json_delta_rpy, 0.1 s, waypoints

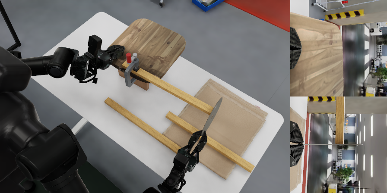R 502 -433 139, 99 10 3, 10 -99 2, 2. L 592 80 210, 94 -1 -33, -1 -100 0, 0. Camera -68 -611 1270, 41 35 -84, 64 -77 -1

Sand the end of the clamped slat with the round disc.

{"right": {"position": {"x": -0.3, "y": 2.4, "z": -4.8}, "rotation": {"roll": -0.1, "pitch": 0.4, "yaw": 0.5}, "grip": 0.00}, "left": {"position": {"x": -1.7, "y": -1.7, "z": -3.7}, "rotation": {"roll": 0.2, "pitch": 0.2, "yaw": -0.2}}}
